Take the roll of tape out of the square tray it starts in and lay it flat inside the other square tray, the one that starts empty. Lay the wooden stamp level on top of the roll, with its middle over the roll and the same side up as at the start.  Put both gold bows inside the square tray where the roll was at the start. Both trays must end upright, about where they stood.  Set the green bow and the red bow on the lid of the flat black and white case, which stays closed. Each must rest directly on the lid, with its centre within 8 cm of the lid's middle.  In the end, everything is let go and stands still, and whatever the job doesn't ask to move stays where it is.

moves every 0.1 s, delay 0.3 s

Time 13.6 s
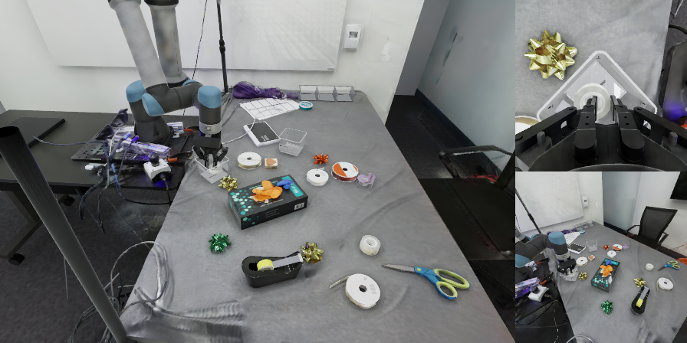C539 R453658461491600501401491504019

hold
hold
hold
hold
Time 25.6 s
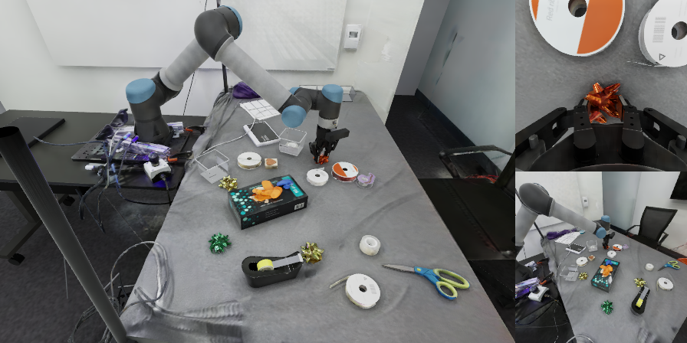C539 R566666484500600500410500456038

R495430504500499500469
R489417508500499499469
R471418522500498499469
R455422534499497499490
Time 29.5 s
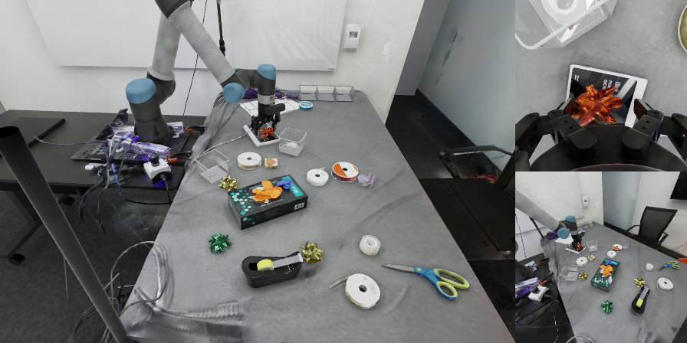C539 R508660527499600500417500444085

R507452425500462499481
R508462408500453499481
R508476396500447499481
R508487389500444499490
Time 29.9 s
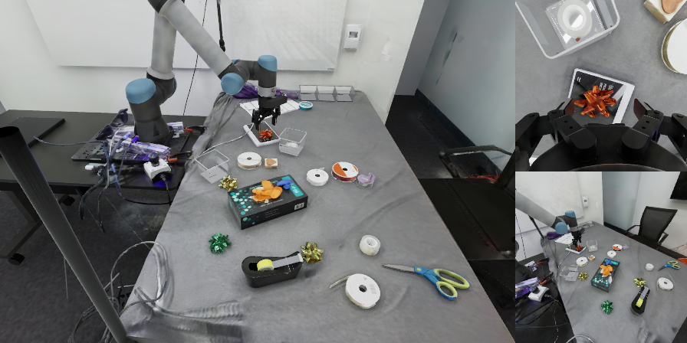C539 R509648519499600500427500432085

R508502396500445500494
R507514405500448500500
R505520427500457500500
R503522446500466500500
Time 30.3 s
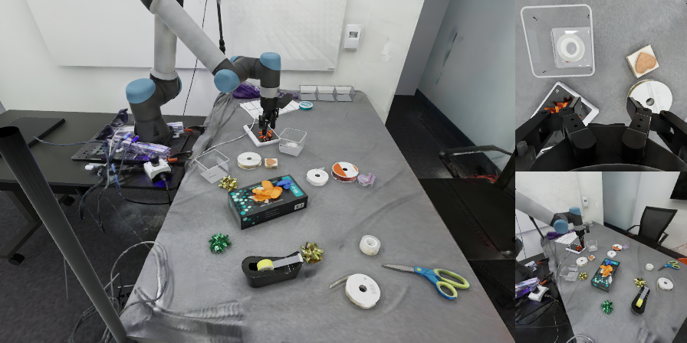C539 R511642495500600500463500407066

R501517465500477500500
R501512479500486500500
R500507488500493500500
R500504493500497500500
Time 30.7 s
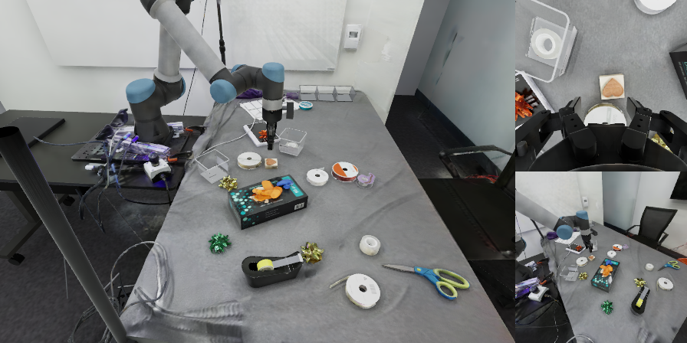C539 R513647478500600500499500400066

R500502495
R500501496
R500501497
hold
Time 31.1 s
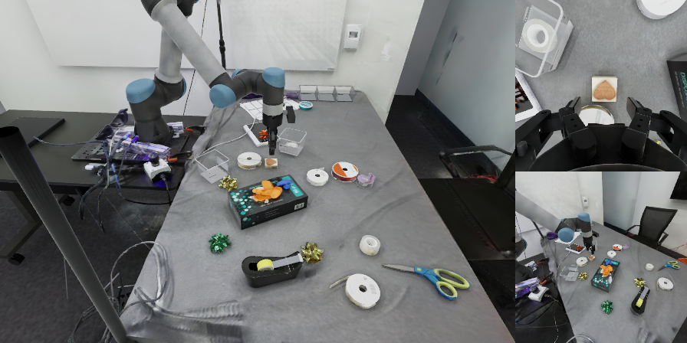C539 R513649476499600501504501400066

hold
hold
hold
hold
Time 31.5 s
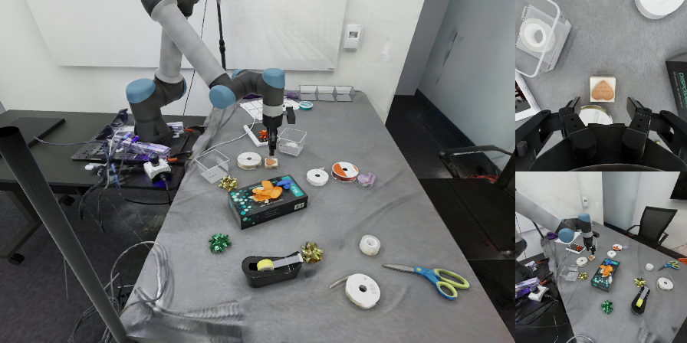C539 R513649475500600500504500400066

hold
R500505501
R500510502
R500524502500501500500
R500537503
R500542503
R500544503
R500537503
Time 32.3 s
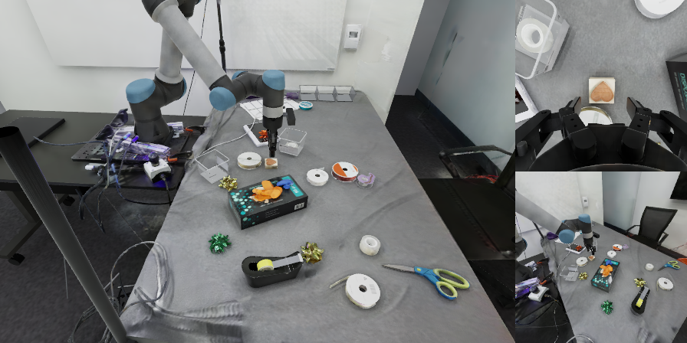C539 R513653475500600500503500400066

R499530503
R499520503
R499512503
R499507503500500500460
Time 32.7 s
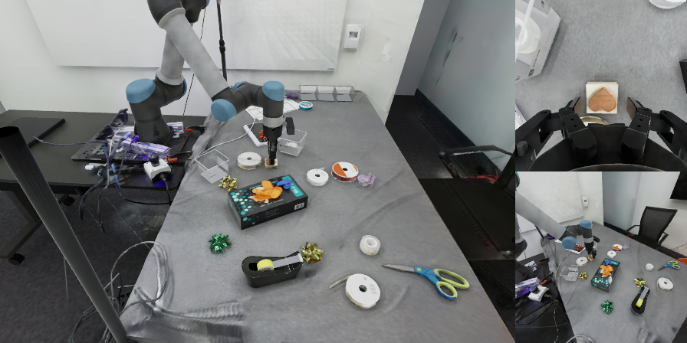C539 R513662475500600500502500400066

R499504503500500500460
R499503503500500500460
R499502503
R499502503500500500460
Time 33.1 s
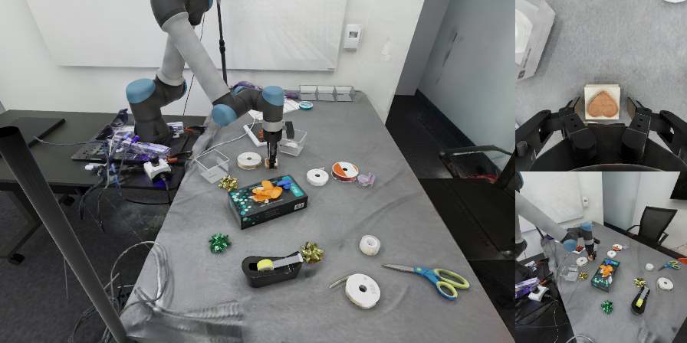C539 R513664475500600500502500400066

R498499503500500500460
R498499503500500500460
R498499503500500500460
R498499503
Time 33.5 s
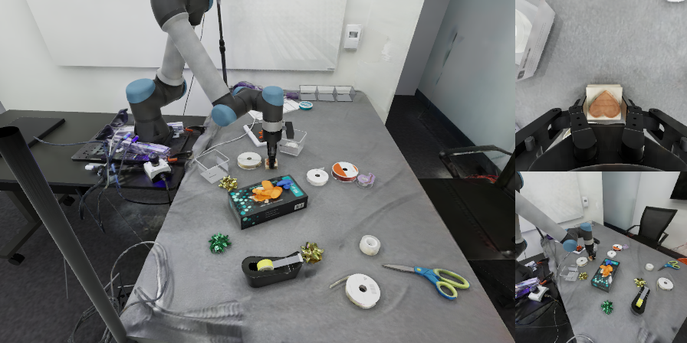C539 R513664475500600500502500400047

R498499502
R498499502
R498499502
R498493502
R498486502
R499468503501499501490
R501451503501498501490
R509431511500495500490
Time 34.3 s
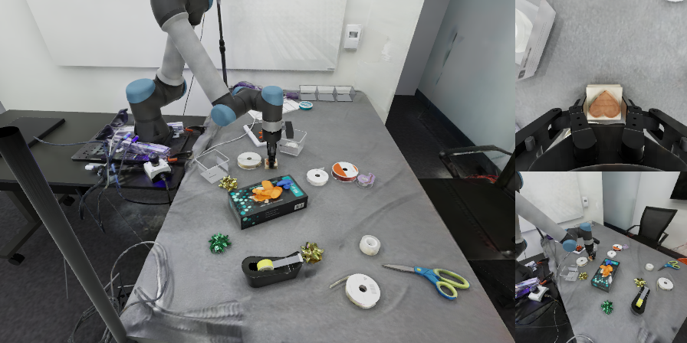C539 R513664475500600500502500400047

R517417519500492500490
R530418535500488499490
R542423550500486499490
R552441563500483499490
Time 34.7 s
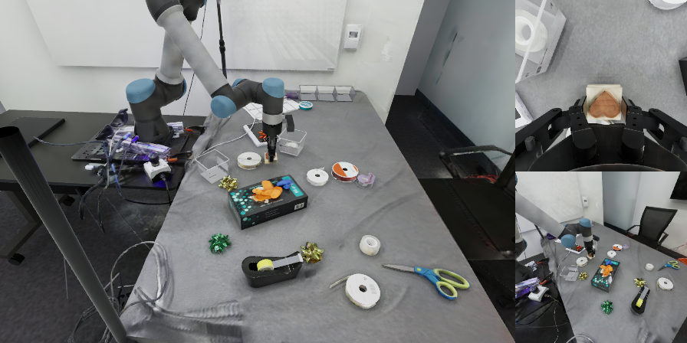C539 R514650478499600500505500400047

R559457572500482499490
R556481568500482499490
R551501562500483500490
R538514547500486500490
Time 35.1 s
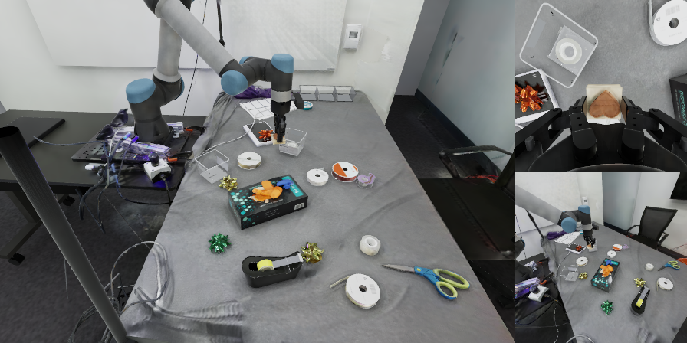C539 R523637489500600500516500401047

R527520534500489500490
R516517521500492500490
R509511511500495500490
R505506506
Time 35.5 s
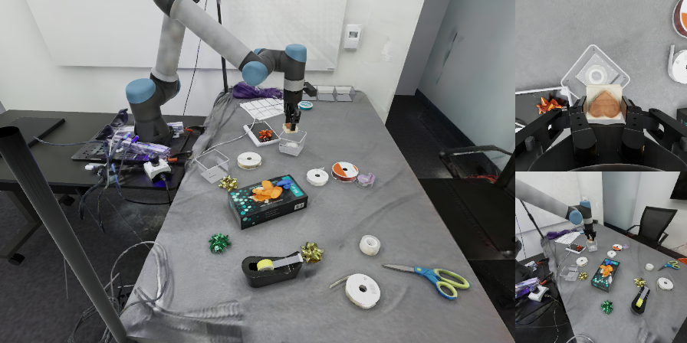C539 R535638504500600500530500404047

R503502502
R502500501
R502499500
R502498500
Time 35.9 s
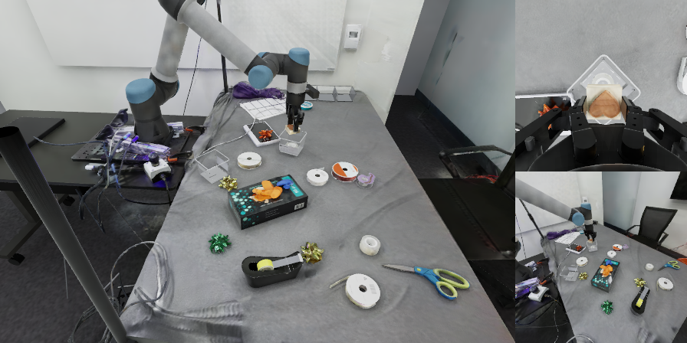C539 R536640506499600500532500405047

R502498500
hold
hold
hold
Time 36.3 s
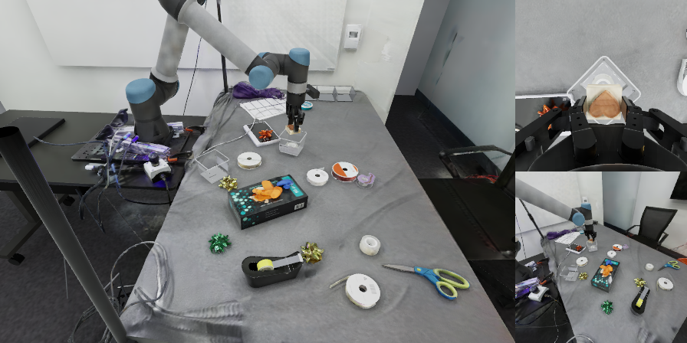C539 R537640506500600500533500406047

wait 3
R499507501
R500512501
R500528501
R500542501
R500548501
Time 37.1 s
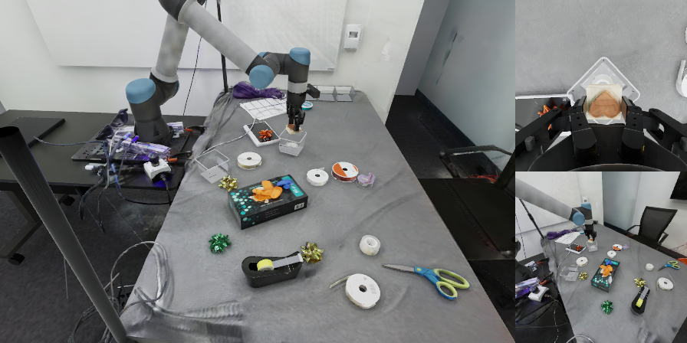C539 R537640506500600500533500406047

R500550501
R499542501
R499533501
R499522500
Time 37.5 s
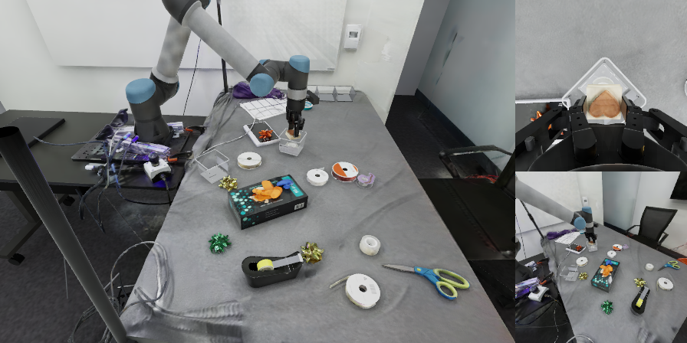C539 R537651506500600500533500406047

R499514500
R499508500500500500514
R499505500500500500509
R499503500500500500509
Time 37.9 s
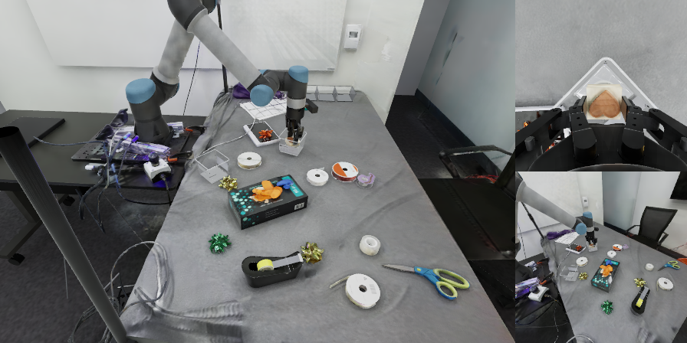C539 R537657506500600500533500406047

R499502500500500500509
R499501500500500500507
hold
hold
